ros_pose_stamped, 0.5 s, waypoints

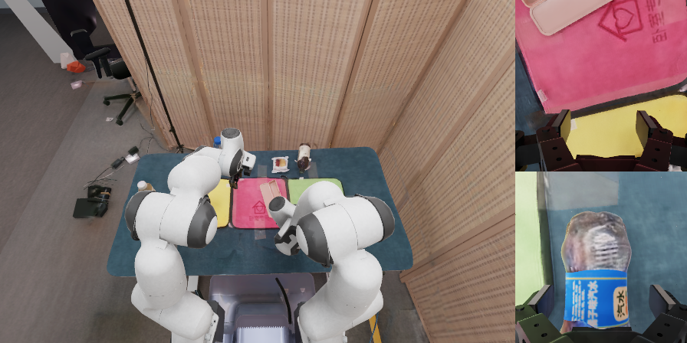R 330 -183 32, -5 -34 -94, -100 8 3, 85. L 558 101 171, 0 1 -100, -97 24 0, 59. Camera -116 -26 1214, 57 3 -82, 1 -100 -2
right_pose: {position: {x: 0.3304, y: -0.1831, z: 0.0315}, orientation: {x: 0.670, y: -0.722, z: 0.108, w: 0.137}}
right_gripper: {position: 0.0847}
left_pose: {position: {x: 0.5579, y: 0.1006, z: 0.1714}, orientation: {x: -0.618, y: 0.786, z: 0.003, w: 0.000}}
left_gripper: {position: 0.0592}

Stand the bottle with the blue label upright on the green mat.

right_pose: {position: {x: 0.3351, y: -0.1836, z: 0.0299}, orientation: {x: 0.668, y: -0.723, z: 0.118, w: 0.129}}
right_gripper: {position: 0.0177}
left_gripper: {position: 0.0598}
